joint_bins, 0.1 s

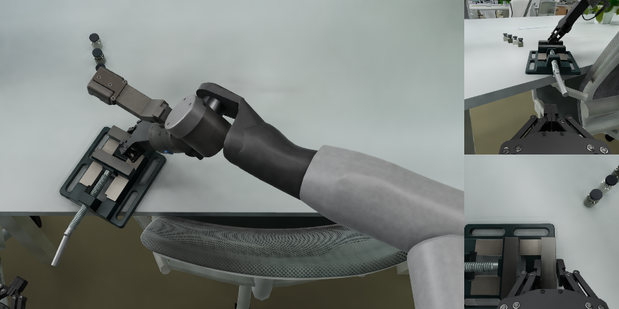R joints 78 1 -98 -61 81 39 1, 507 186 46, 28 55 -79, 90 -45 1, 21. L joints 53 20 -27 -99 -38 -30 -53, 254 337 36, 89 -45 -6, -46 -89 0, 0. Camera 146 -6 867, 38 1 -93, 3 -100 0

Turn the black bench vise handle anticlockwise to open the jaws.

126 128 131 128 125 130 128 50 128 128 128 128 128 128 128 0
